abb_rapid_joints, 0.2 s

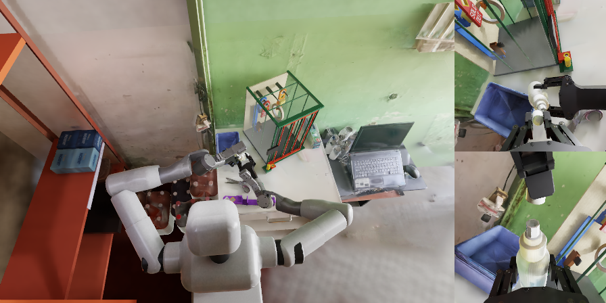R joints 65 62 -104 -120 37 0 -54, 492 -122 150, 94 34 4, 27 -80 53, 40. L joints -109 29 92 -108 -107 47 22, 452 -82 245, 52 -55 -65, -84 -44 -30, 16. Camera -133 -25 1241, 52 -1 -85, -5 -100 -1
T_ROB_R: MoveAbsJ [64.6,61.5,-104.5,-120.3,37.3,0.2,-53.9], vmax, fine, tool0;
T_ROB_R: g_MoveTo 40.4;
T_ROB_L: MoveAbsJ [-109.1,29.2,92.4,-108.1,-106.9,47.3,22.2], vmax, fine, tool0;
T_ROB_L: g_MoveTo 16.1;

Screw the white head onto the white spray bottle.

T_ROB_R: MoveAbsJ [63.7,60.3,-103.1,-122.2,41.6,0.9,-56.7], vmax, fine, tool0;
T_ROB_R: g_MoveTo 0.0;
T_ROB_L: MoveAbsJ [-109.7,29.3,93.2,-108.9,-106.2,46.5,21.5], vmax, fine, tool0;
T_ROB_L: g_MoveTo 0.0;
